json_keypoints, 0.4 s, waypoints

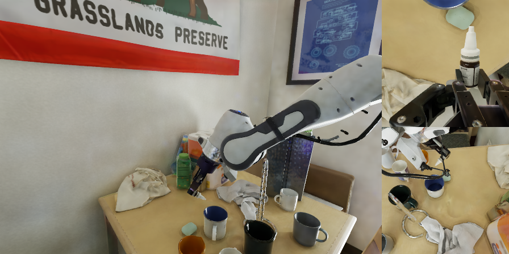R 761 175 191, 38 24 -89, -58 82 -3, 24. Camera 257 577 573, 77 -60 -21, -61 -79 2
{"arm": {"points": [715.3, 146.8, 298.7, 773.6, 157.1, 192.0, 748.2, 193.3, 190.8]}}

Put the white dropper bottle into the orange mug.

{"arm": {"points": [585.2, 212.1, 275.6, 654.7, 266.3, 193.5, 640.8, 280.7, 193.7]}}
